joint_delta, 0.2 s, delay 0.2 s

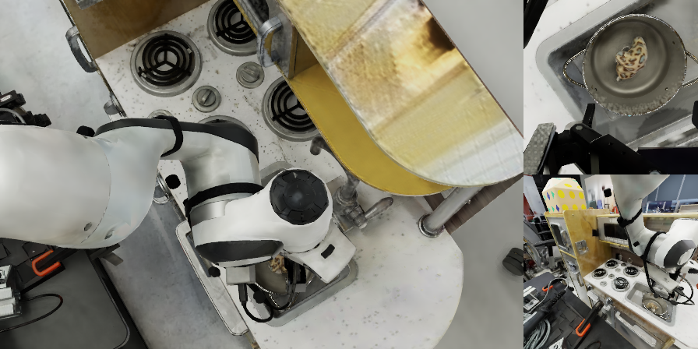R joints -25 60 2 -86 -4 148 6, 634 -273 72, 1 -1 -100, 45 89 0, 84. Camera 489 -432 1194, 14 25 -96, 87 -49 0

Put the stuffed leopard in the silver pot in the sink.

R499458501450501499500499
